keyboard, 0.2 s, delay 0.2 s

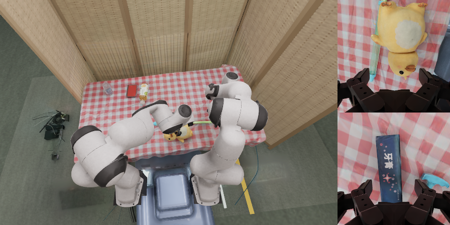R 351 1148 686, 1 100 1, 43 0 -90, 72. L 10 1068 474, -15 97 18, 24 22 -95, 85. Camera 1245, -2 88 48, 100 2 0

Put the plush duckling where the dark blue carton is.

L> d6 f14 s5 i1 q1 x1
